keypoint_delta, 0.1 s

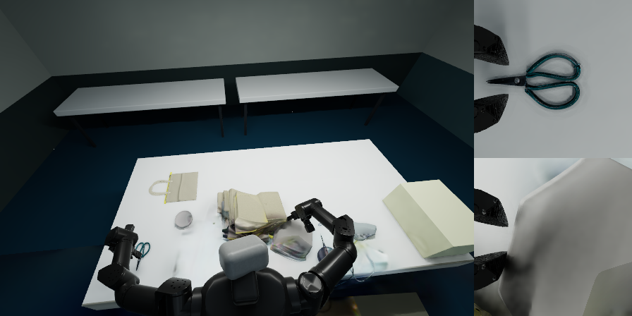R 366 1311 598, -10 96 25, -93 0 -38, 35. L -694 1288 331, 0 100 -5, 100 1 2, 42. Camera 1349, -2 73 68, 100 3 0

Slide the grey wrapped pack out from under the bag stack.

R501500495507502495498502494 L500500500504500500495500500
